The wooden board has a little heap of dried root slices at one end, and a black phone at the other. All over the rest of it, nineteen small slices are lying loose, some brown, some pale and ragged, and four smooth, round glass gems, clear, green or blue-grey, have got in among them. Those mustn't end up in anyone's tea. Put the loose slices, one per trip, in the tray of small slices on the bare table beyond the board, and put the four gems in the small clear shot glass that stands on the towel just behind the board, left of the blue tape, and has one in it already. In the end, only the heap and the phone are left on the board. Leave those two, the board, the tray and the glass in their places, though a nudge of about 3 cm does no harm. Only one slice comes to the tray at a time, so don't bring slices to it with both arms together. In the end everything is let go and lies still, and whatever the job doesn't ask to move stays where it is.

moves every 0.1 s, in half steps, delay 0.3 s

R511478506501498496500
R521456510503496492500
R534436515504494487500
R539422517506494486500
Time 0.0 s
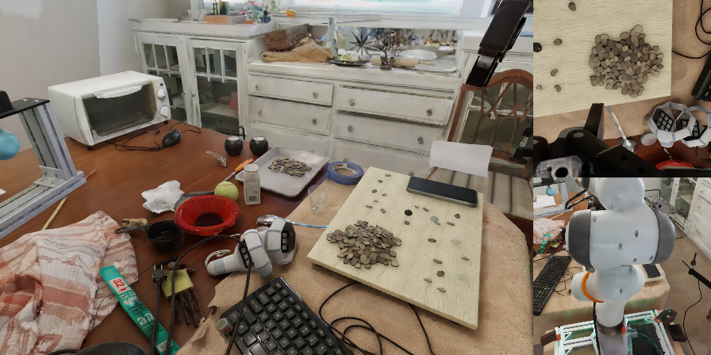C530 R578533369477597493441481422089e687465298

R542418520506492483500
R544418522506492483500
R544418522507492482500
R542420523506492480500
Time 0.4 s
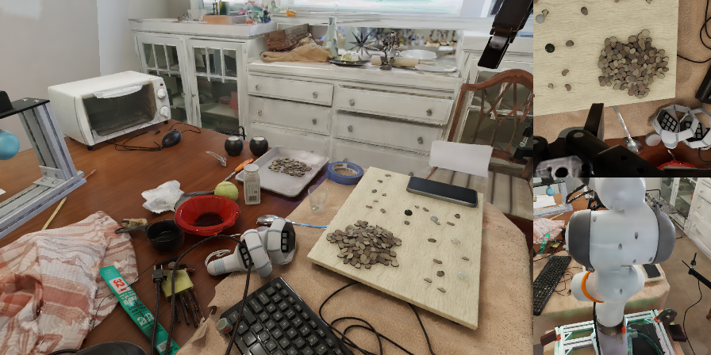C530 R581526370482598494442484420089e687465298

R541422525506492480500
R539422526506492480500
R539422526506490480500
R539420526506490480500
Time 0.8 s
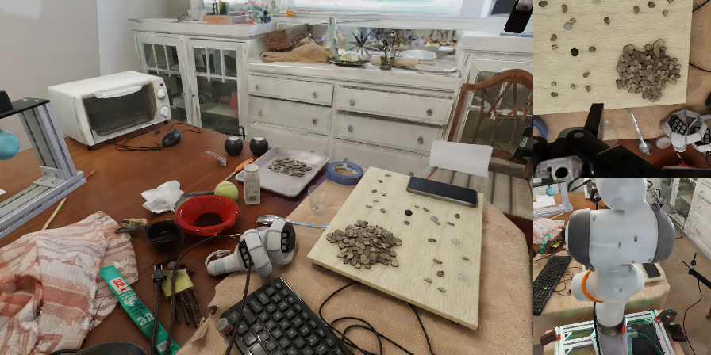C530 R587514372489599497443491418089e686465298

R528442520504492484500
R517464514503496489500
R510482510500498492500
R507492507500498492500
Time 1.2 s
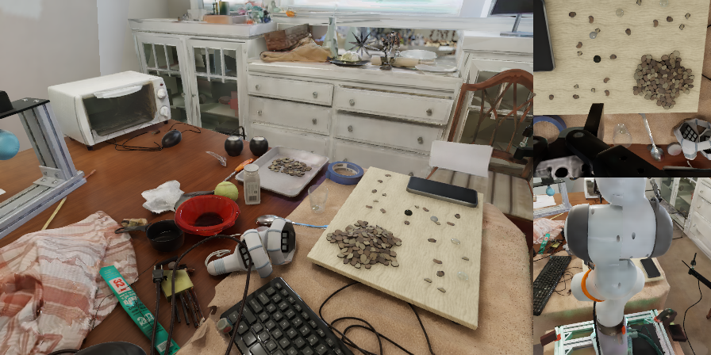C530 R593504375496600500446497416089e684463299

R508494506500498494500
R508494506500498494500
R507494504
R506496503
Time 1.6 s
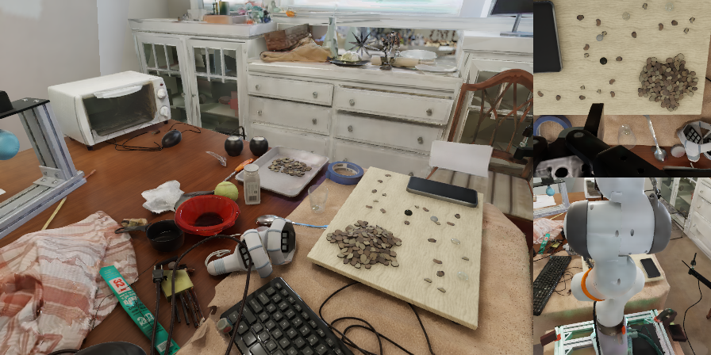C530 R593501375498600500446499416089e682463300

hold
hold
hold
hold
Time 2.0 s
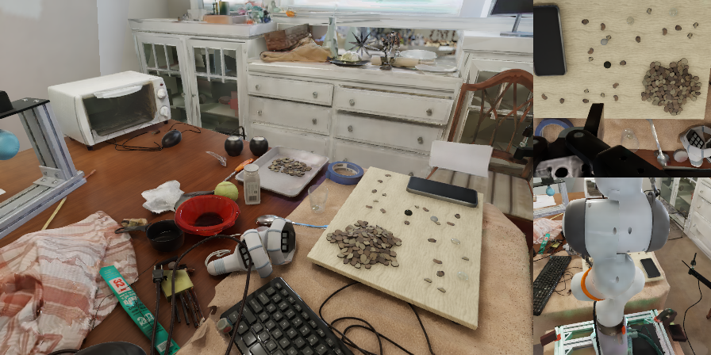C530 R594501376500600500446500416089e681462300

R497528506500500500460
R494554514500500500460
R491580520500502500460
R487598527503502503460
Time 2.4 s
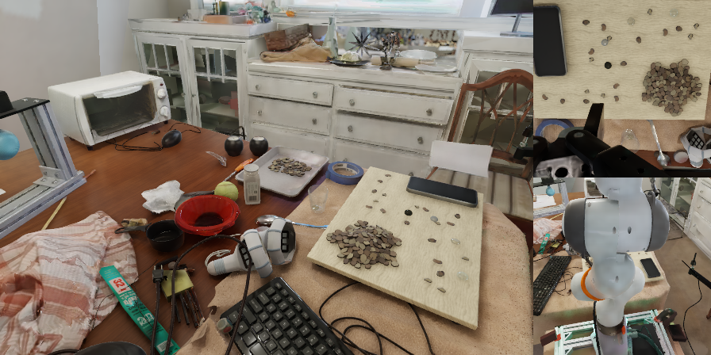C530 R594501376500600500447500415088e681462300

R486606528501502504463
R487606527503502506473
R488604525503502506482
R490602524503502506491
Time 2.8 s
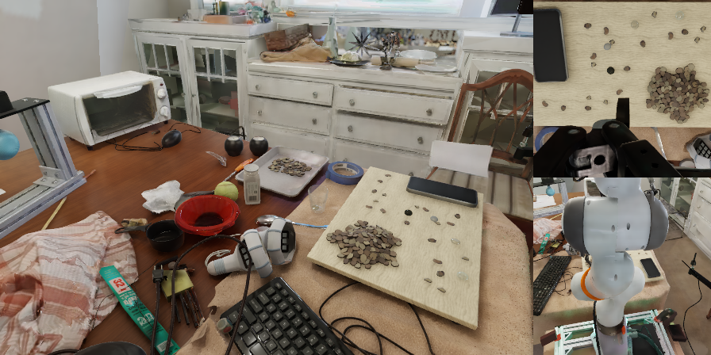C530 R594510378503600499446501416054e680462301

R488602522503502506500
R487600524501502507500
R487602524501502507500
R487602524501502507500
